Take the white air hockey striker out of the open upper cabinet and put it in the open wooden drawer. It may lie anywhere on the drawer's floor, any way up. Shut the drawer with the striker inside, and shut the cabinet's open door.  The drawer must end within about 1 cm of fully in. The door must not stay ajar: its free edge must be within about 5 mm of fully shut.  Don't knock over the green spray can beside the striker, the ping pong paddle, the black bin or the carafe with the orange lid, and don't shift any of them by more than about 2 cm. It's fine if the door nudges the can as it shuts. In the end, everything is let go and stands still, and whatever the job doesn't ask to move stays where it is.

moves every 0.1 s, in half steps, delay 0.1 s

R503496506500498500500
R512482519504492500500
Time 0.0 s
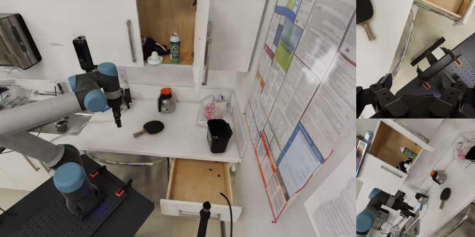C540 R425660435497600500529500404085

R526460542508482499500
R543436572512468499500
R561410602518454498500
R576390633522442498500
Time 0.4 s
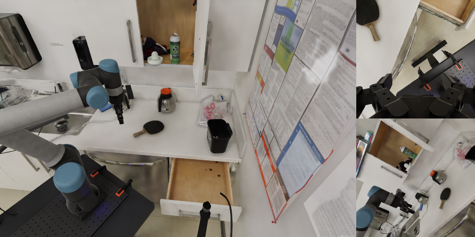C540 R428655441498600503537504407085

R589372662528430497500
R597362687532420495500
R603356709535412492500
R579390667527430493500
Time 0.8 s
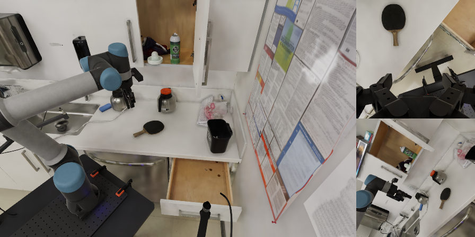C540 R439639460497599514562513423085

R578390679529426491500
R578394691531422487500
R580390715535414484500
R562416673529430487500
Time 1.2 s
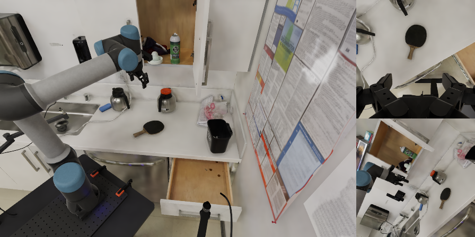C540 R448627480495597524581518445085

R559418683531428485500
R553426688532426483500
R550428700534420478500
R545434705536418476500
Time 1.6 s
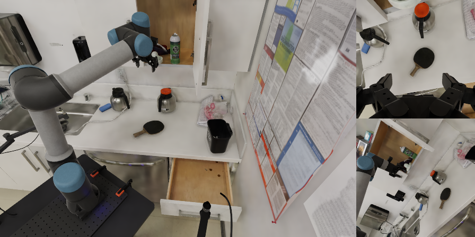C540 R457615506492593537596516479085

R536444697536420476500
R526454678534426476500
R517466653530436479500
R510478624524448483500
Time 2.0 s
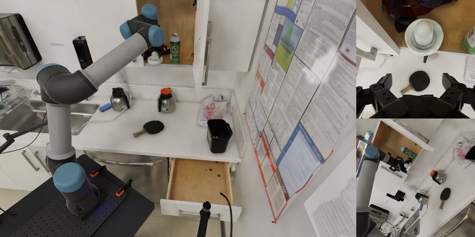C540 R462607529488588547599507513085

R505486590517464488500
R502494558511476493500
R499500534506486495500
R498502518502492498500
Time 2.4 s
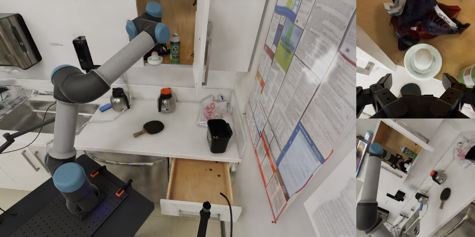C540 R462605538485585551596500527085

R497504508
R496504504
R498504502
R498504502
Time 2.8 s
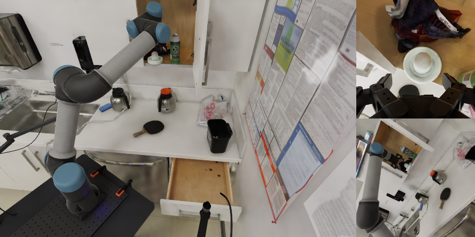C540 R462605540485585551596499529085

R498504500
hold
hold
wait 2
R503506510500502502477
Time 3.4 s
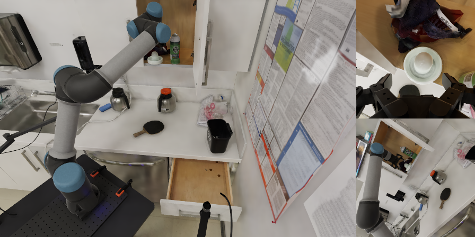C540 R462606540485585551595500530085

R506510519500502502477
R509514527500504500477
R509518533
R510520537502502500486
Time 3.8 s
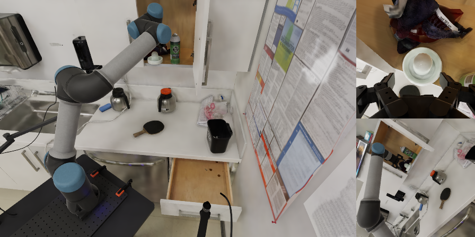C540 R463607542484585551596500529062

R510522537
R506526536
R503530534
R501530530
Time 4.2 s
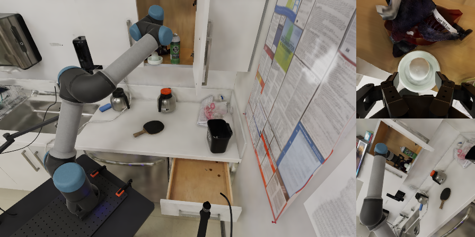C540 R463610546485585551596500528062

R497534528
R497536526
R494538525
R496536522
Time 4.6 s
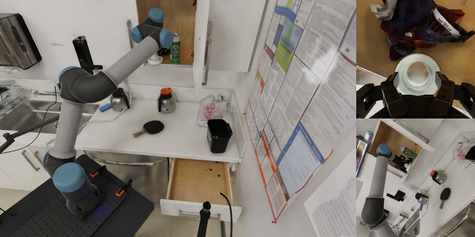C540 R463613549485584552596500528062

R496534521
R498528518
R497524514
R499518510
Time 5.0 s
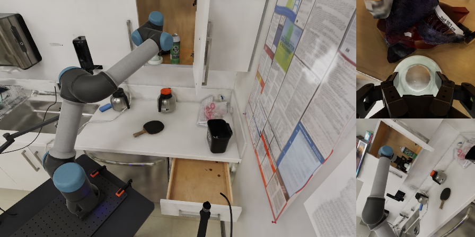C540 R462617552485584552596500528062

R501512506
R500508504500502500460
R500506504500502500460
R500504502500502500460
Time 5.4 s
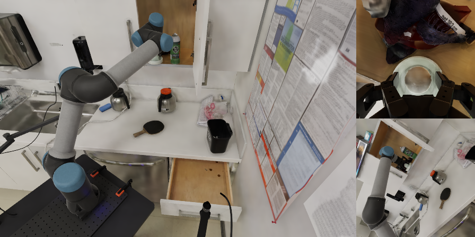C540 R462618552485584552596500528062

hold
R500502500500500500460
R500500500500500500460
R499490492500500500460
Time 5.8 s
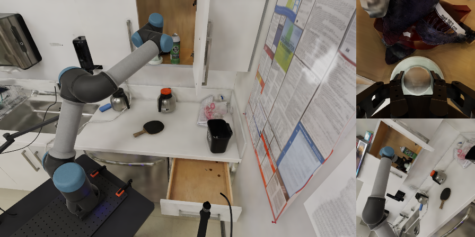C540 R462619553485584552596500528041

R497480486498500500460
R496472480
R493462475
R495454472
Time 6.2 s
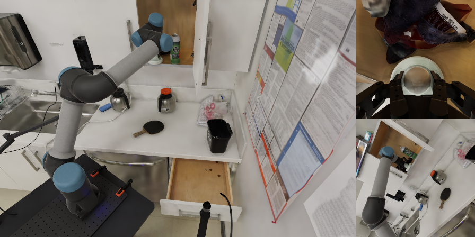C540 R462618552485585551596501528041

R495448470
R495456474
R498464480
R499474488
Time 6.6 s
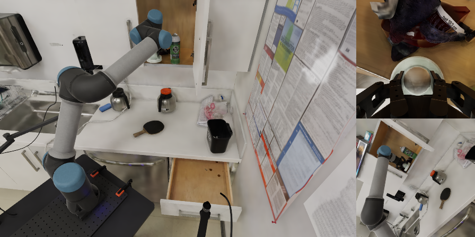C540 R461614549485585550596501528041

R499480492
R499482494
R500484496
R500484496
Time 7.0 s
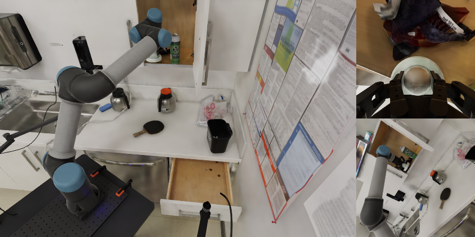C540 R461613548485585551596501528041

R500488498
R500494498
hold
hold
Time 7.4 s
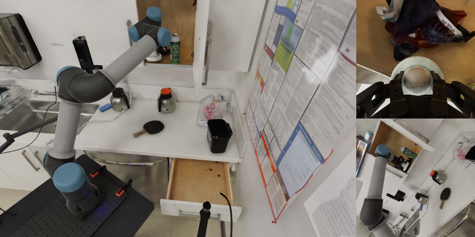C540 R461611548485585551596500528041

hold
R500504502
R500504502
R500506502
R500504502
R500504502
R500504502
R500504500
R506506495
R520508478
R541510452500504500490
R566514417500506498490
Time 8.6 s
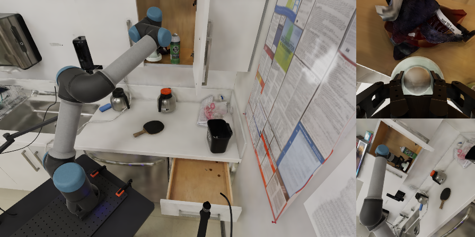C540 R462612547485585551596500528041

R588518379500508498490
R605526341498512498490
R613536306498514498490
R614548273498516498490
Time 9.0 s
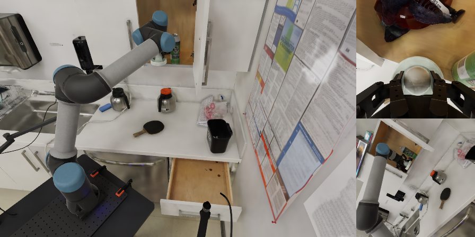C540 R472615534487585551597500524041

R586538316498512498490
R578548295498514498490
R566560276498514498490
R555578245498518498490
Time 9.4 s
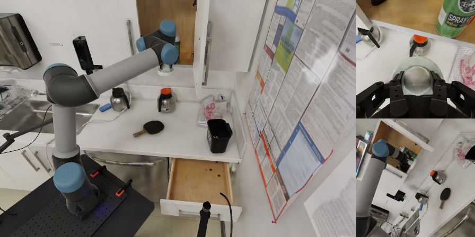C540 R484621510490586550598500519041

R537566293500514498490
R520580279500516500490
R501594271500516500490
R483612254500518500490
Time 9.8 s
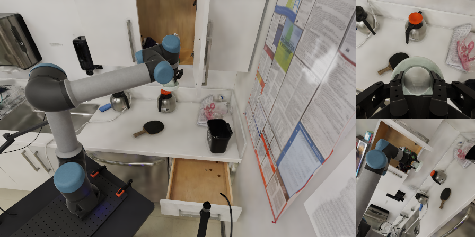C540 R490630483494586550599500512041

R480592305502514500490
R462604307502516500490
R445614313502516500490
R429630312502518500490
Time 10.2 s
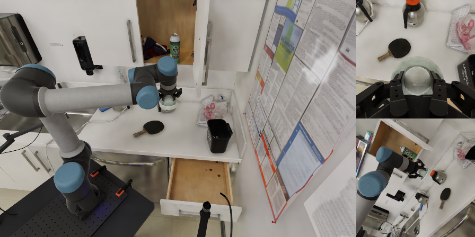C540 R488642457497586551600501506041

R415642318504520498490
R407646336504518498490
R405642359504518498490
R410632384504516498490
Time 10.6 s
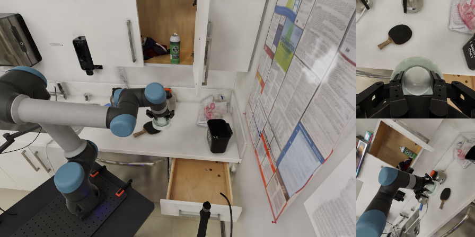C540 R479658435501586552600501498041

R421616410504514498490
R433596432504510498490
R451570455502508500490
R469544473
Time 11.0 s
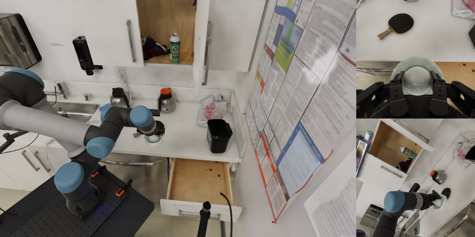C540 R468674422504585553600500492041

R482526486
R491512493
R496506496
R498502498
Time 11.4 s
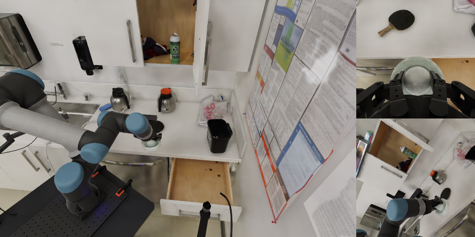C540 R466677421505585553600501490041

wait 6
R504500500
R520504498
R544510496
R576518492
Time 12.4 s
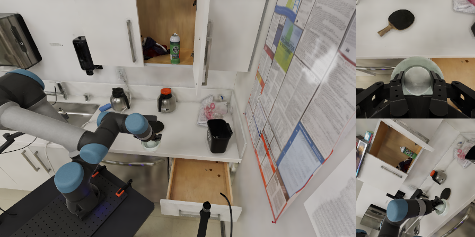C540 R466677420505585553600500490041

R608530491
R638546490
R664568492
R684592493
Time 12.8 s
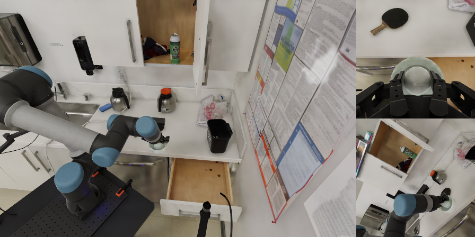C540 R478681419505585553600500490041

R701620498
R707650501
R661624504
R660648508
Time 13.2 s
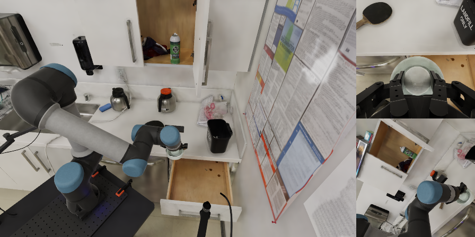C540 R500693418505585553600500490041

R654674513
R656710516
R622674516
R614696519
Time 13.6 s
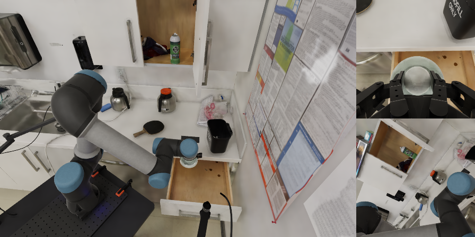C540 R519713419505585553600500490041

R601714524
R593738527
R569694523
R555700527
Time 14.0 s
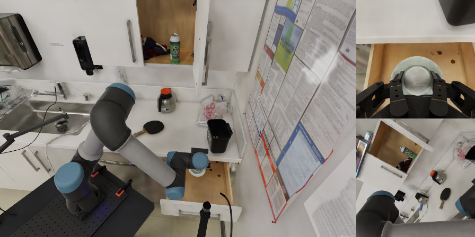C540 R532738421505585553600500490041

R541698526
R531702527
R521692526
R512666523
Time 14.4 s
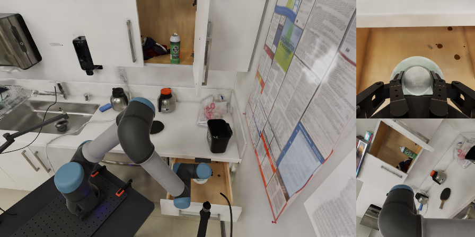C540 R538764424505585553600500490041

R506626519
R501584514
R501550510
R501526508
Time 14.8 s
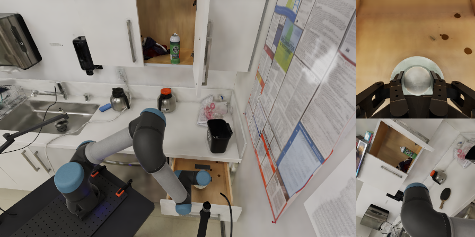C540 R538777426505585553600500490041

R501514506
R500508504
R500506504
R500504504
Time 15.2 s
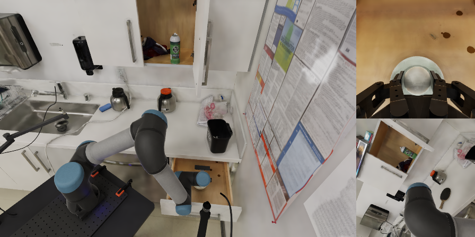C540 R538780426505585553600500490041

hold
hold
hold
hold
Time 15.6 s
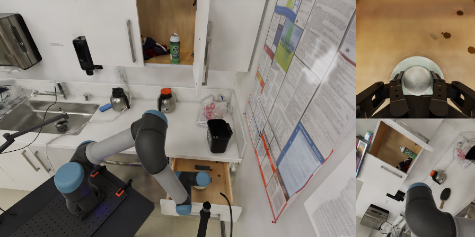C540 R538780427505585553600500490041

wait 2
R500502498
R500504498
R500506498
R500508498
R502508498
R502508498
R502508498
R500508498
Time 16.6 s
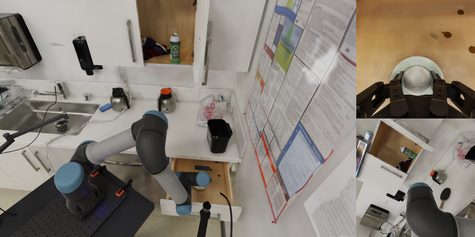C540 R538781427505585553600500490041

R500508498
R500508498
R502508498
R502508498
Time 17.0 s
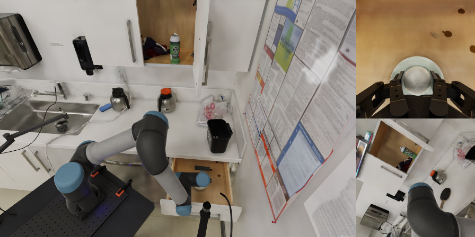C540 R538782427505585553600500490041

R502508498
R502508498
R500506498
R500504498500500498526
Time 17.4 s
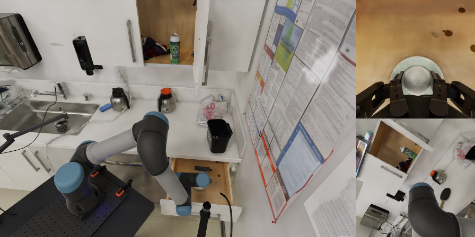C540 R538783427505585553600500490041

R500502498500500498526
R500500498500500500526
R500502498500500500526
R498502498500500500526
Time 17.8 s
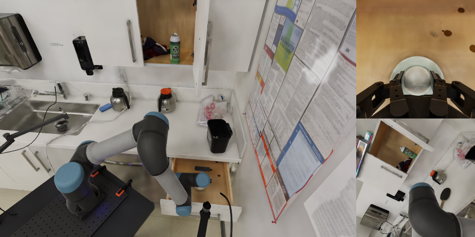C540 R538783427506585553600500490049

R498502498500500500512
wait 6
R505490485
R512462444
R520422383502500502500
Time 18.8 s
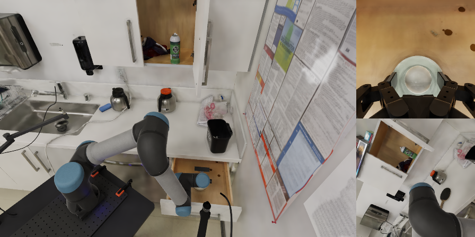C540 R538783425505585553600500490068

R522372317504500502500
R518384337
R506354298508500501500
R487332272510500499500
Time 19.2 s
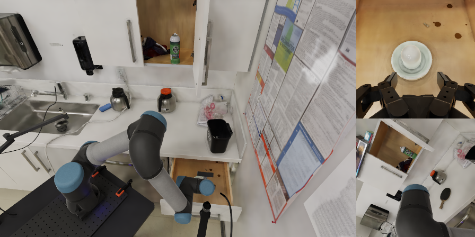C540 R540772409505584554600501490068

R483360315508500499500
R466342300512500497500
R448340306512500497500
R455374350510500497500
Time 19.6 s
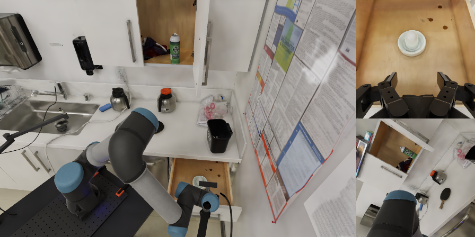C540 R539755385504582557600501490068

R450380362510500497500
R458404398508500495500
R469432429506500497500
R479454456
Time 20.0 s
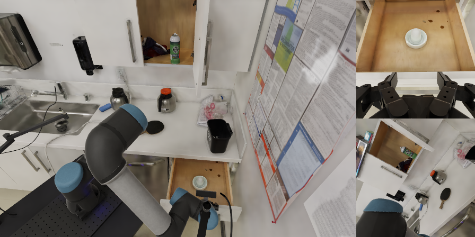C540 R532740367505579561600501490068

R490472477
R495484488
R499488494
R500492498
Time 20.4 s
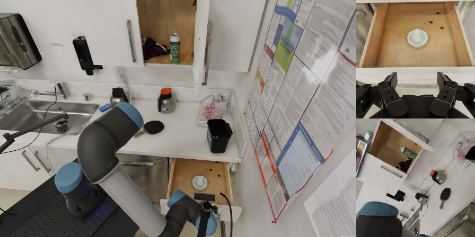C540 R531737364506578562600500490068

R502496500
hold
hold
hold
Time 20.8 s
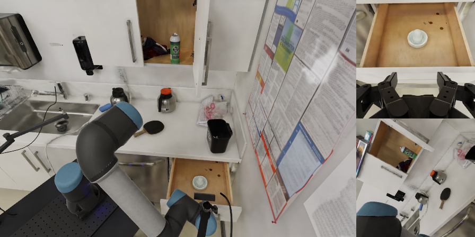C540 R531736363506578562600500490068

hold
R504526496
R510586479504500500500
R510668461508500499500
R505740449512500499500
R502708458510500499500
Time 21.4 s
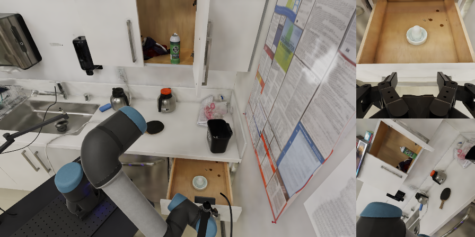C540 R532745362506578563600500490068

R490720461510500499500
R485684471508500499500
R486636481506500499500
R489590487
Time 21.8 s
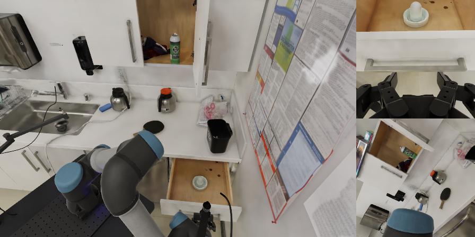C540 R531773357506575566600500490068

R493552493
R496528496
R498514496
R500508498
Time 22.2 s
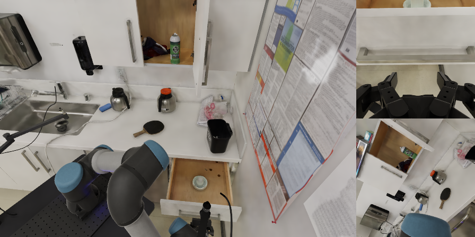C540 R530778356506574567600500490068

R500506498
hold
hold
hold
